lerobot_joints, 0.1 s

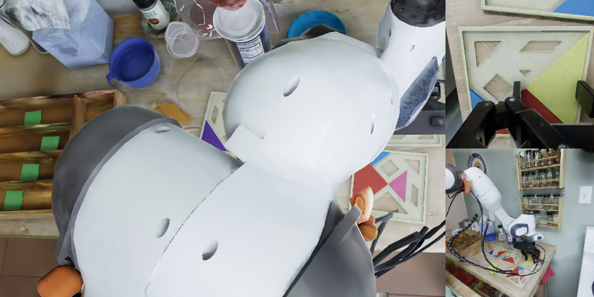R joints -40 25 7 -124 -5 149 -30, 473 -306 13, 0 0 -100, 1 100 0, 63. Camera 144 -205 856, 28 24 -93, 7 -97 -23
{"j1.pos": -39.8, "j2.pos": 25.0, "j3.pos": 7.0, "j4.pos": -124.1, "j5.pos": -5.0, "j6.pos": 149.4, "j7.pos": -29.6, "grip.pos": 72}

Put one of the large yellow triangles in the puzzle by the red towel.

{"j1.pos": -39.9, "j2.pos": 23.0, "j3.pos": 7.4, "j4.pos": -125.1, "j5.pos": -4.7, "j6.pos": 148.5, "j7.pos": -30.0, "grip.pos": 88}
